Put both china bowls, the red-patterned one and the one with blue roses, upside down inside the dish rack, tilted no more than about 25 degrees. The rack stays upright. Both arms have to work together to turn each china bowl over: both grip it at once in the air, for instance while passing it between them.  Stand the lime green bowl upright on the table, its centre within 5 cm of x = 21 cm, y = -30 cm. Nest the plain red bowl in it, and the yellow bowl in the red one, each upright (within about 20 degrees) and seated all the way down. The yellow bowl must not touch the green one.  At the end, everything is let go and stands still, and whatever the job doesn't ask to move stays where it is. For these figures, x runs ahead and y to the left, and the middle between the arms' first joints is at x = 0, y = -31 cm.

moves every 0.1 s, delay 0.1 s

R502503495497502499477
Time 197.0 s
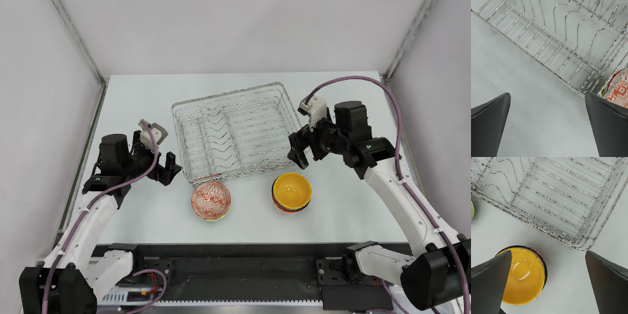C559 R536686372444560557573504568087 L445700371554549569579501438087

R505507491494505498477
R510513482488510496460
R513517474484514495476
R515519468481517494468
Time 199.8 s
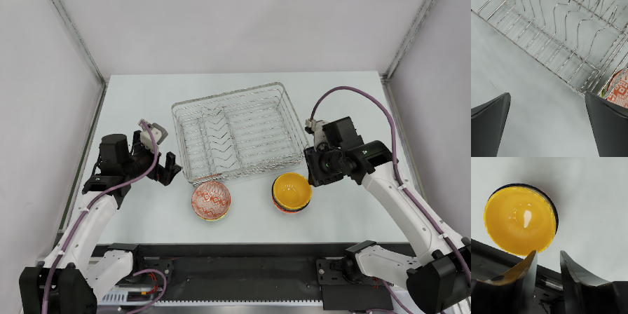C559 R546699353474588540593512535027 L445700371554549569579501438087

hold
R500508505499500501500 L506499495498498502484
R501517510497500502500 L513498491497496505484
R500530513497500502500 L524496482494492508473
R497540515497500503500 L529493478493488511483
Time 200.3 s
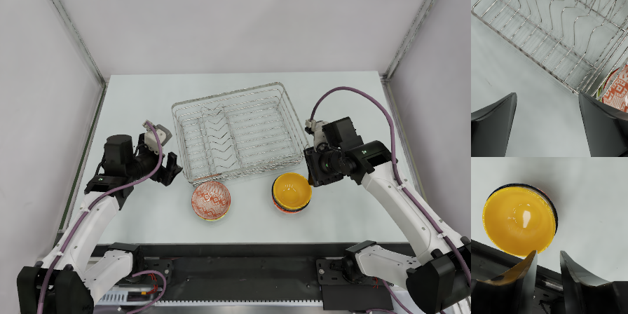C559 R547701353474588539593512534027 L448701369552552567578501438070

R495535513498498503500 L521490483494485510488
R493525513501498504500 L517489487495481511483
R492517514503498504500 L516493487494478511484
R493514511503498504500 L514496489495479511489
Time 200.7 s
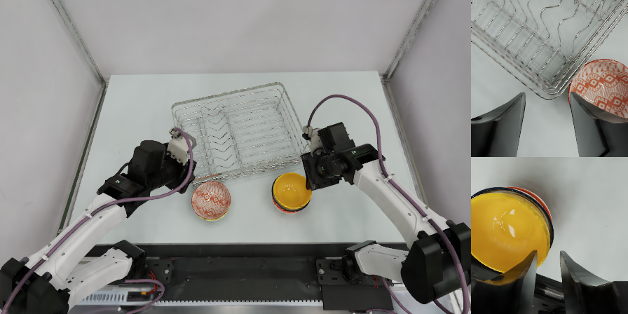C559 R547711354475590535594514532027 L459701361543563565580506441046

R494510508502498503500 L518499486494480511487
R495506507502498503500 L516500486495478512487
R496504506502498502500 L514498489496479510491
R496504504501498502500 L519499485496480510500
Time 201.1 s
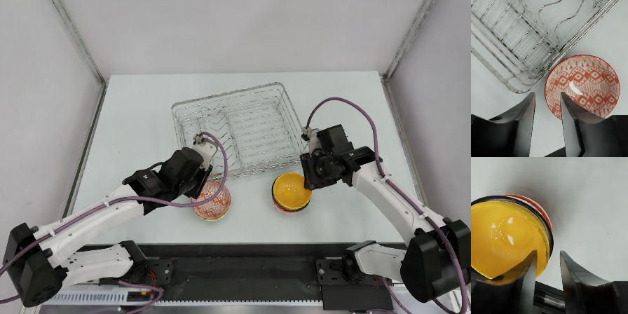C559 R546713356474589537593514533027 L468704354526573563585513449029

R496504503 L518500484496479511500
R497504503 L517499486497481510500
R497504502 L517500485497483509500
R498503501 L510499487498484508500
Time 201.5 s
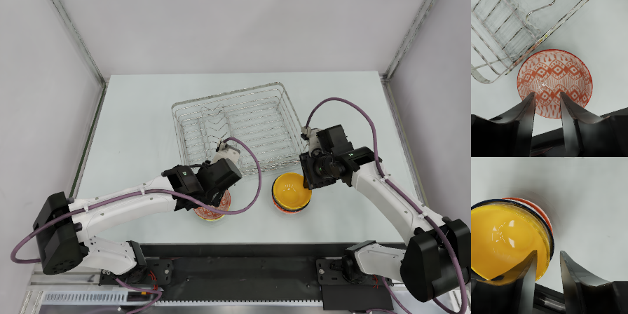C559 R546714357473588538593515533027 L477707348510580559589520458028

L510497489499485508500
L510496490499488507500
L506496492500490507500
L500494496501492505500
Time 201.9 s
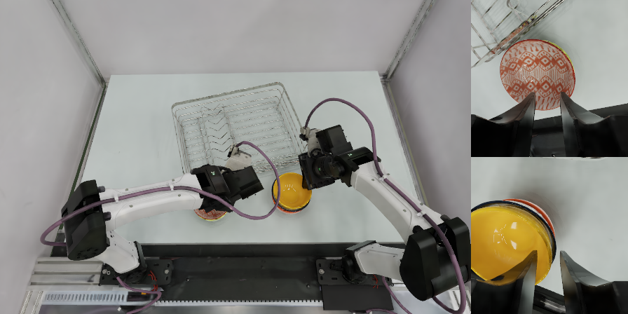C559 R545714357471588537593516534027 L482709344498583556591525467028

L500494497502493505500
L501493498502494504500
L504493498502495504500
L505494498501496504500
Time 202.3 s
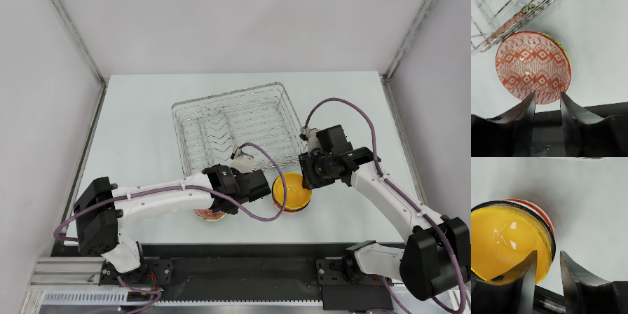C559 R545714357471588537593516534027 L483709342492584554592527471028

L504494497501496505500
L504494498501496504500
L501494499502497504500
L499493500502498503500
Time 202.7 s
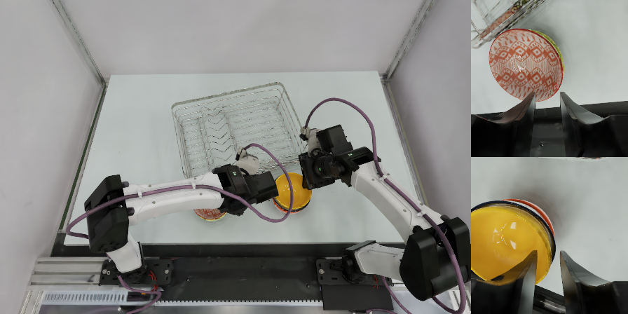C559 R545714357471588537593516534027 L486710341489584553592529473028

L497493501503498503500
L498492502503499502500
L499493502503499502500
L499493503503499502500
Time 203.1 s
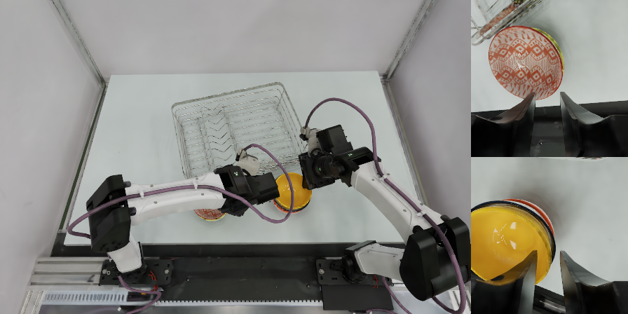C559 R545714357471588537593516534027 L485710340488584553592529474028

L500494503503500502500
L499496502
L498498501
hold
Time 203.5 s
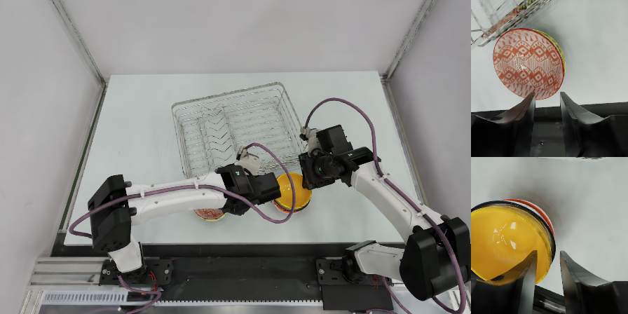C559 R545714357471588537593516534027 L486708341487583554592531475028

hold
hold
hold
hold
R500500500500500500474
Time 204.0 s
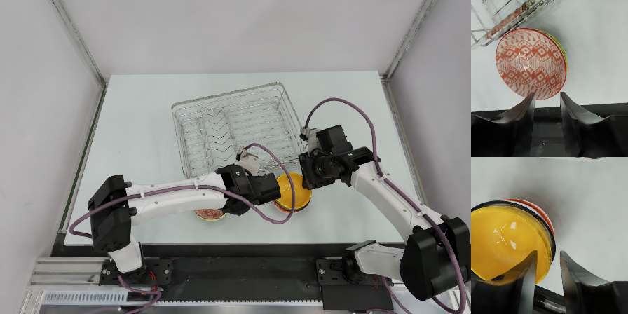C559 R545714357471588537593516534027 L485708341486582555591532475028

R500500500500500500474
R500500500500500500484
hold
hold
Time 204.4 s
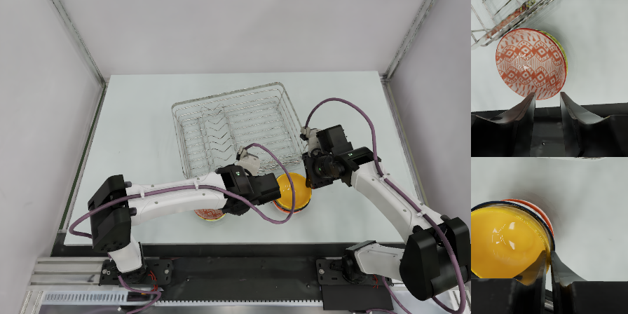C559 R545714357471588538593516534005 L485708341486582555591532475028

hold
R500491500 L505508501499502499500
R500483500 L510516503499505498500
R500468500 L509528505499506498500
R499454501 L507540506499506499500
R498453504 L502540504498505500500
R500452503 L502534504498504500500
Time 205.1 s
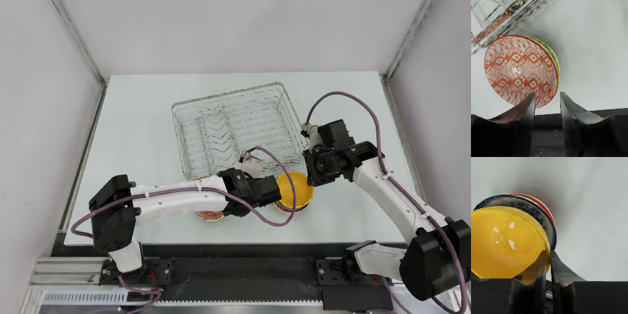C559 R545708357472589536593516534005 L487714342489582556591531472028

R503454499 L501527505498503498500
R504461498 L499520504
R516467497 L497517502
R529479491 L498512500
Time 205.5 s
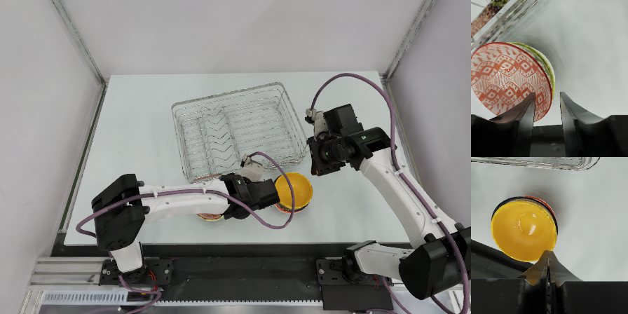C559 R546696358472588538593515534000 L488720343491582557590531470028

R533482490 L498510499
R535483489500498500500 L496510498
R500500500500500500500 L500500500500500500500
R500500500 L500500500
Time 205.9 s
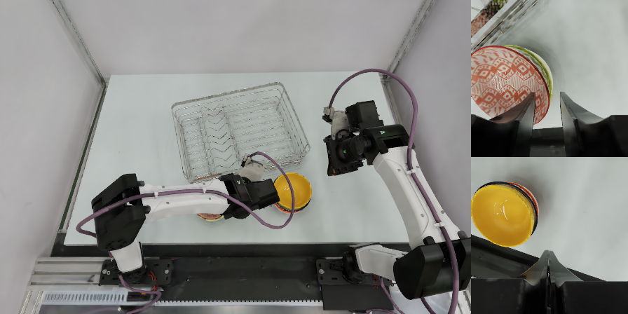C559 R557694356475590535595515528000 L488720344492582557590530469028

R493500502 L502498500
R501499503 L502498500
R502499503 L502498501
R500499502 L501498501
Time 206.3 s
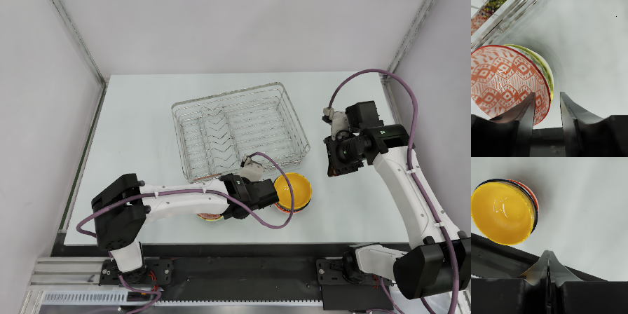C559 R556694355474590534594516530000 L488721344492582556590530469028

R500499502 L502498501
R492502499502503500526 L501499500
R486505497503505500526 L501500500500500500500
R482506495503506499522 L500501501
R487501498504506499500
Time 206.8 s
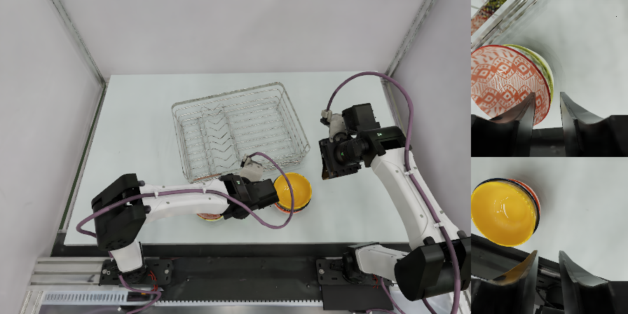C559 R554697354475591533595515529025 L488721344492582556590530469028

R491499501505507500500 L500502501
R493500502505507500500 L500502500
R492501501505507499500 L500503500
R490500501505506499500 L500503500499500500500
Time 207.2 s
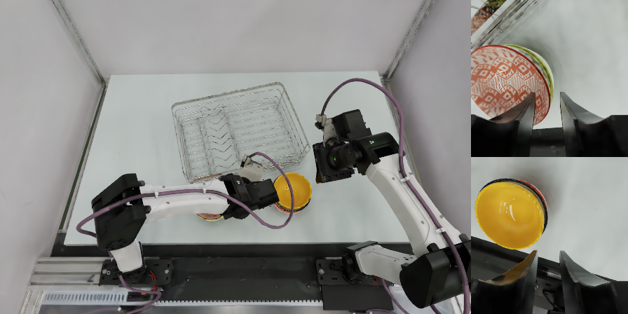C559 R551698352477591536596514525026 L488721344492582556590530469028

R491499502505506500500 L500504500
R492500502504506500500 L499504500
R493500502504506500500 L499504500
R495498502504504500500 L499504500
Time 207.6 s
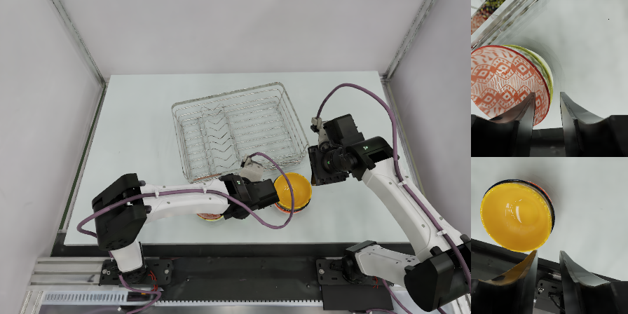C559 R548699351478590537596514523026 L488721344492582556590530469028

R498497503504504500500 L499504500
R500496504504503500500 L499504500
R500496503504502500500 L498504500
R499497503504502500500 L498504500
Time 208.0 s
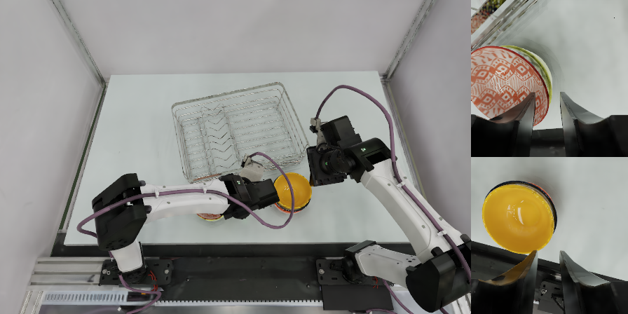C559 R547699351479590538597513521026 L488721344492582557590529469028

R499497502503501500500 L498503499
R499498502 L498503499
L499502499
hold
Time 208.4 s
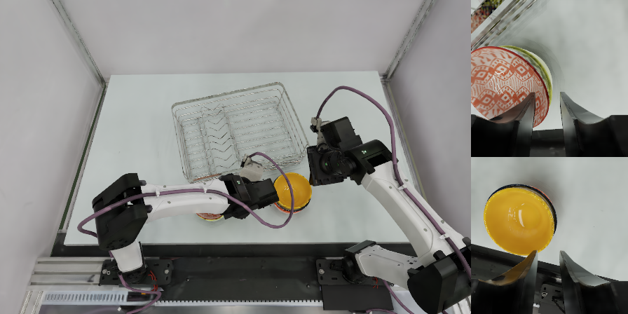C559 R547699352480589541597513520026 L488722344492583556590529469028

hold
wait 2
R500509503
R500518507499499500500
R500527508
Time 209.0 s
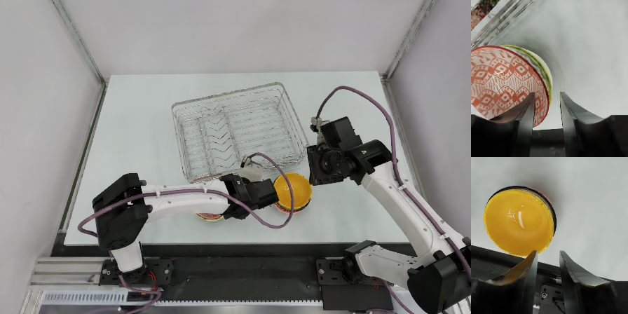C559 R547699352480589542597513520026 L488722344492583556590530469028

R499528508
R498524508
R498518509501499501500
R498514508
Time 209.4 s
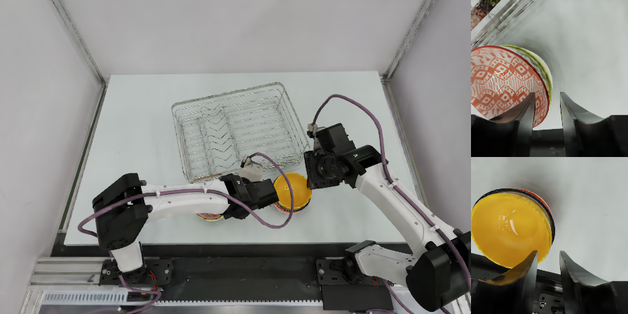C559 R547707353481590540597512520026 L488722344492583556590530469028

R499511507
R499510505
R499510504
R500512502
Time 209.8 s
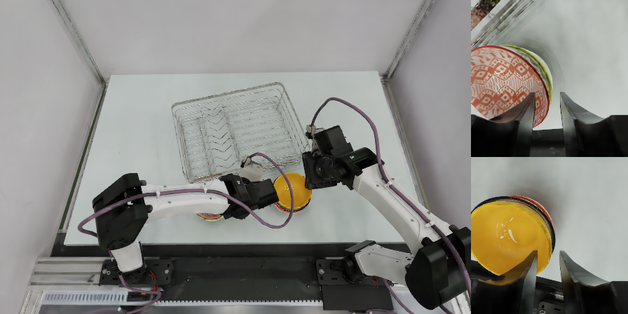C559 R546710355480589541597513520026 L488722344492583556590530469028

R500513501
R500511501
R499507502
R499504502
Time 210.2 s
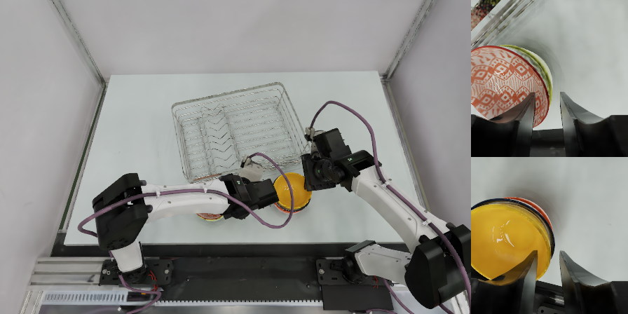C559 R546713355480589541597513520026 L488722344492583556590530469028

R500503501
R500503500
R500503499
R500503499
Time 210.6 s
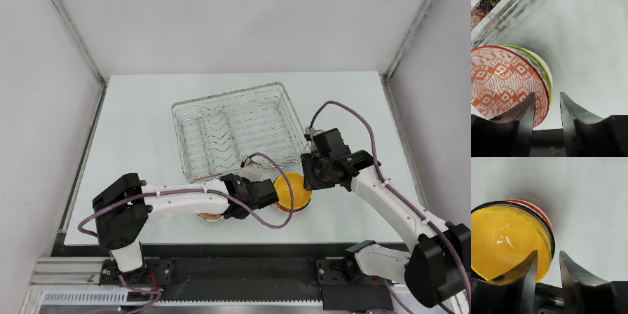C559 R546713355480589542597513520026 L488722344492583556590530469028

R501502499
R500502499
hold
hold
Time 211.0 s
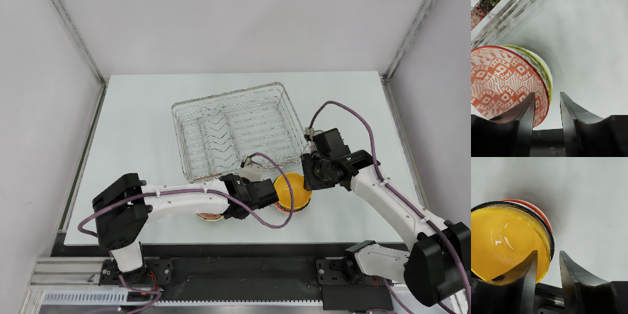C559 R546714355480589541597513520026 L488722344492583556590530469028

hold
hold
hold
R500500500500500500474
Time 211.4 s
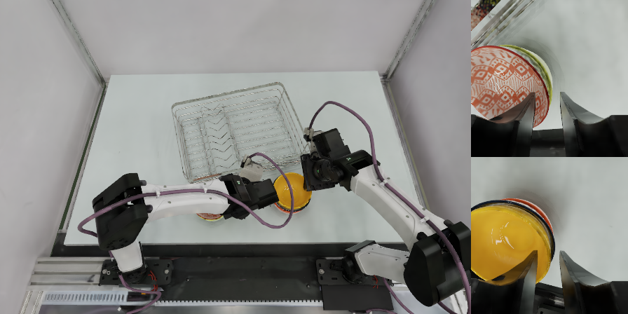C559 R546714355479589540597513521026 L488722344492583556590530469028

R501500500499500500474
R501500500500500500484
hold
hold
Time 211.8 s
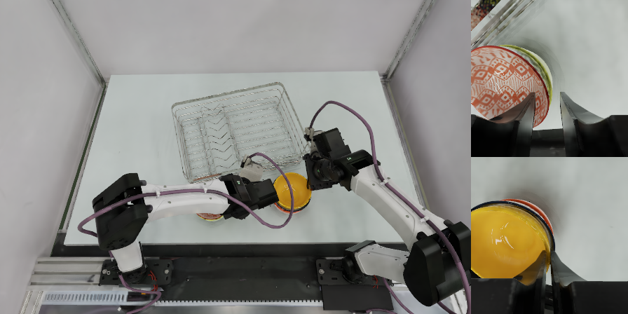C559 R546714355479589540597514521005 L488722344492583556590530469028

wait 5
R501492499
R501483499
R501466500
R500449500
R500437503
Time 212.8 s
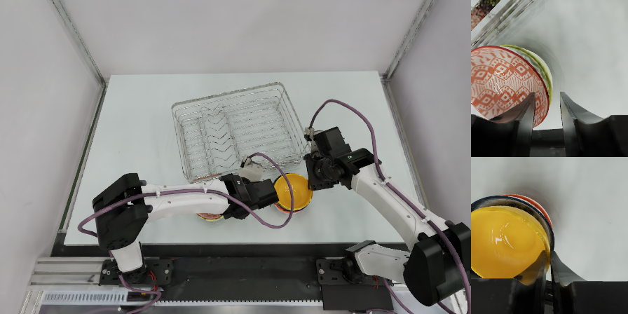C559 R546711354480590539597513521005 L488722344492583556590530469028

R502436502
R518453495
R533468490497501500496
R535481488497501500496
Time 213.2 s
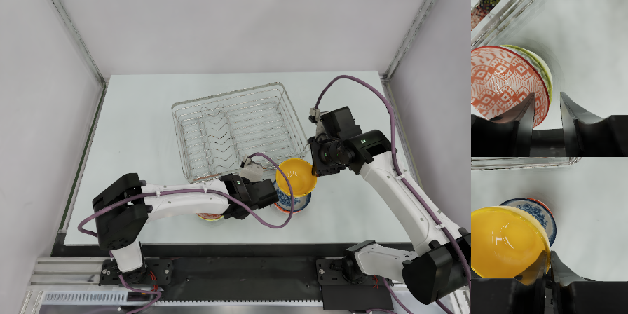C559 R548695357480589542597512521005 L488722344492583556590530469028

R535486487497498501496
R532486488500495503496
R535488490500494503496
R537496491499493503496
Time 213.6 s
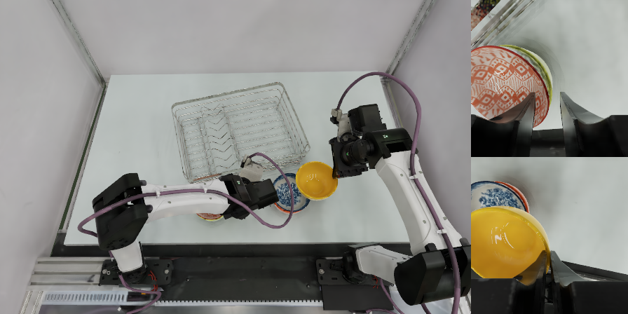C559 R562695354483591537598512516005 L488722344492583556590530469028

R533503490498491503496
R530509491497489503496
R523522492496490503496
R516534492496491504496
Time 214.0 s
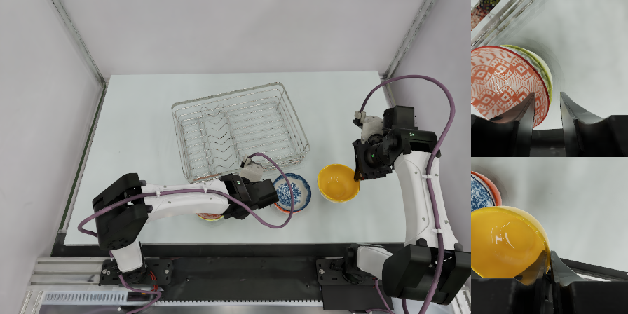C559 R576696352483592534598512518005 L488722344492583556590530469028

R510539493497493504496
R506538500501495504496
R503533507504496503496
R500529509506497503496
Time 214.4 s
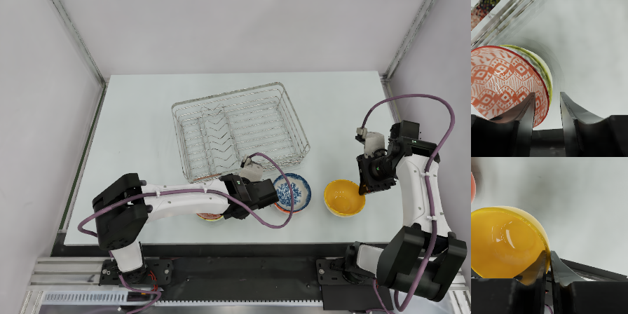C559 R581710347480594526597515522005 L488722344492583556590530469028

R499523511506498503496
R499517511506499503496
R499513510505500503496
R498510509504500503496
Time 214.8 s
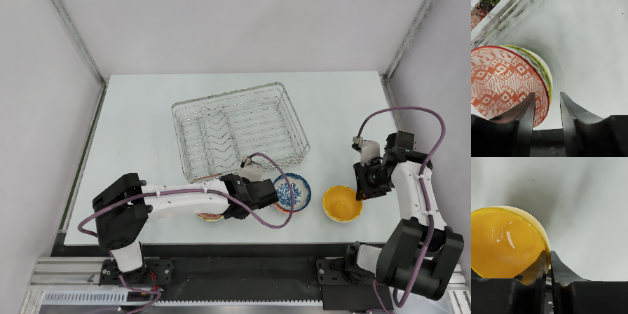C559 R582718347479594527596514524005 L488722344492583556590530469028

R497509507504500503496
R496507507503500503496
R495507506503500504496
R495507506502501504496
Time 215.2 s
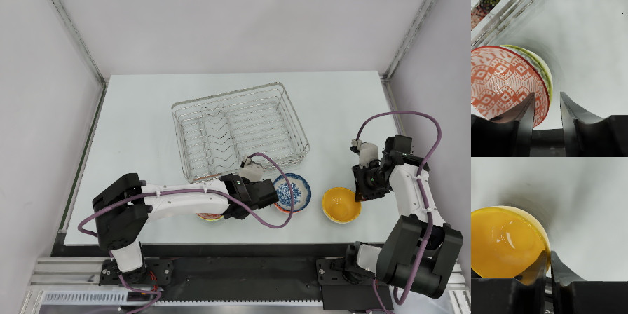C559 R582722348480594528596513525005 L488722344492583556590530469028

R495507505502501504496
R495504504502501504496
R495500504502501504496
R496499503502501503496
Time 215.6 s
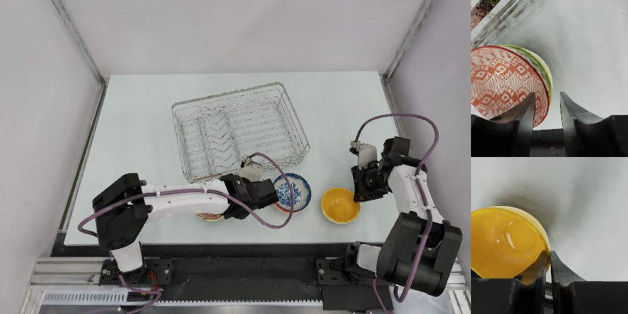C559 R582724348479594529596514525005 L488722344492583556590530469028

R496499503501501503496
R496499503501501503496
R496499502501501503496
R496499502501501503496
R496499501
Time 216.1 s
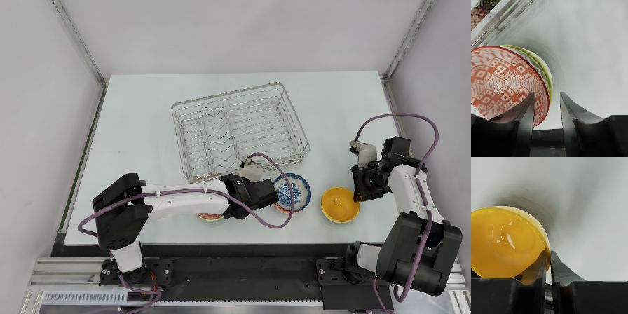C559 R582724349479593529596514525005 L488722344492583556590530469028

R497499501
R498500500
hold
hold
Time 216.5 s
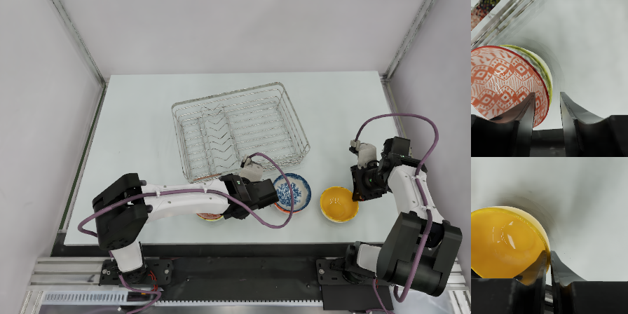C559 R581724349477593530596515525005 L488722344492583556590530469028

hold
hold
R500500500500500500522 L500500500500500500472
R500500500500500500522 L500500500500500500472
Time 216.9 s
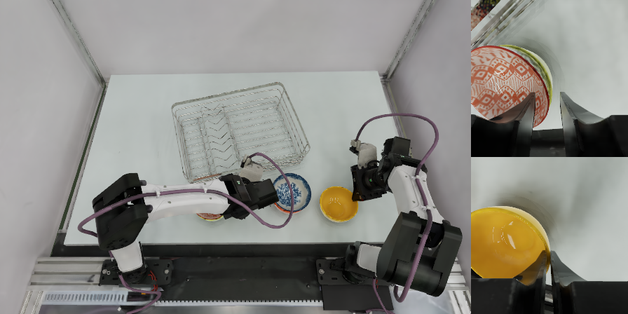C559 R581724349477592530596516524005 L488722344492583556590530469023

R500500500500500500520 L500500500500500500482
hold
hold
hold
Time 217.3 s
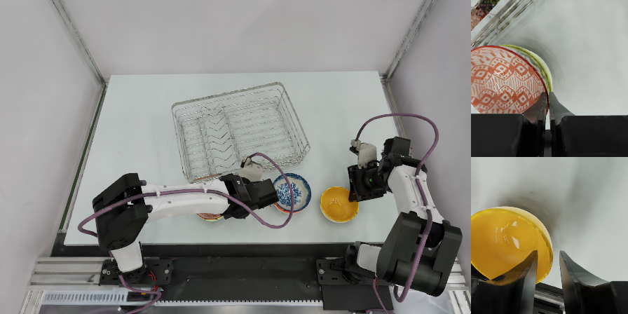C559 R581724349477592530596516524026 L488722344492583556590530469003

hold
R502490500 L501492497
R504479500 L501485494
R500464502500500502506 L503469487
R497449506501500505506 L506454482
R483451508501500512511 L507447483501501494497
R470460505500500520507 L504448486501501490497
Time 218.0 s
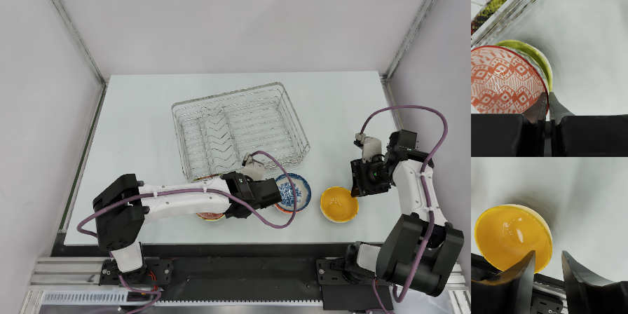C559 R581716351475592532596518523032 L490716342492583555590529469003

R459470502497501525511 L497454495501501484497
R454472503497501528507 L497456501501501478497
R453469507499502529511 L501458506502502473497
R452466510501501529507 L502464509502503471497
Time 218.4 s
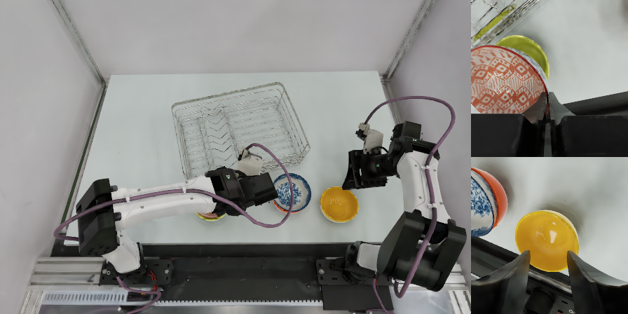C559 R573709352458585531591537520045 L490704340504583556594517469003

R451465510501501530511 L507469510502504471497
R451464512501501530507 L512469510502506470497
R452463513501502530511 L516466511503506469497
R453463515502502530506 L517463511504507467497
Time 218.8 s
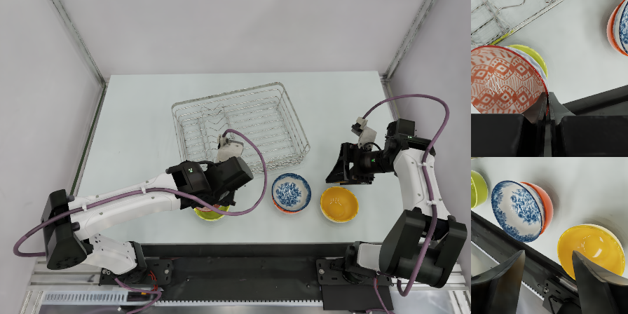C559 R560702354438572532578560517057 L488697343522580556595495470003

R453464515503502530509 L519461510505507466497
R453465514503502530505 L520459510505507465497
R453466512502502531507 L521457510506507464497
R454464512503502531500 L522454511506507463497
